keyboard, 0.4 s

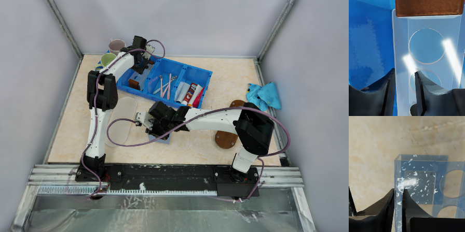R -64 795 344, -55 83 10, 17 -1 99, 11. L -191 806 755, -1 81 58, 86 31 -41, 25. Camera 874, 2 87 49, 100 -2 0

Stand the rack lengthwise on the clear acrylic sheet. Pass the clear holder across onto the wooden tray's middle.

R> d13 r41 s6 k2 l3 x11 L> a4 r33 s13 k3 j1 x25
